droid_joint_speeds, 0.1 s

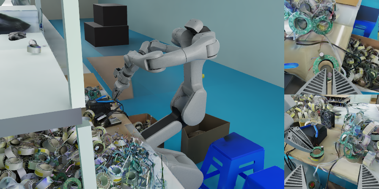R joints -138 -25 66 -126 28 -32 65, 314 -468 152, 74 35 -57, 43 -90 -1, 119. L joints 7 0 95 -87 -100 46 27, 409 -319 70, 20 -54 -82, -94 -35 0, 10. Camera 928 1619 816, -33 -88 -34, -94 35 0

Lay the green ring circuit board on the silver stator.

[0.00, 0.00, 0.00, 0.00, 0.00, 0.00, 0.00, 0.01, 0.00, -0.01, 0.00, 0.00, -0.01, 0.01, 0.00, 0.75]
